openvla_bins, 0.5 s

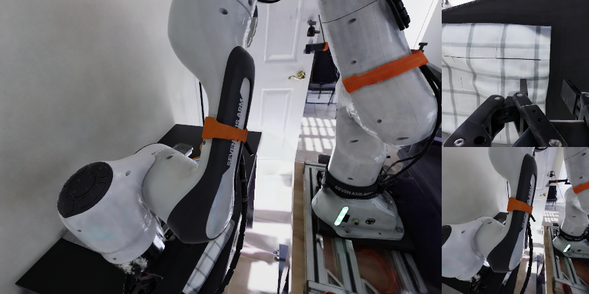R -118 295 482, 12 73 67, -48 63 -61, 45. Camera 552, -4 -84 -54

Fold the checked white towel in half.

128 137 135 128 128 128 127
